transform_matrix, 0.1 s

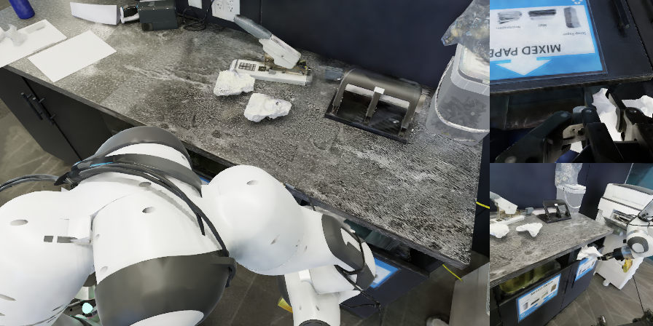R 607 -31 -102, 53 50 -68, -59 79 13, 20. Camera 281 -221 758, 27 53 -81, 89 -46 0
matrix: -0.605 -0.594 0.530 0.607 -0.339 0.795 0.504 -0.031 -0.721 0.125 -0.682 -0.102; gripper: 0.020

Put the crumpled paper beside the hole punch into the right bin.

matrix: -0.565 -0.581 0.585 0.655 -0.328 0.809 0.487 -0.020 -0.757 0.083 -0.648 -0.117; gripper: 0.000
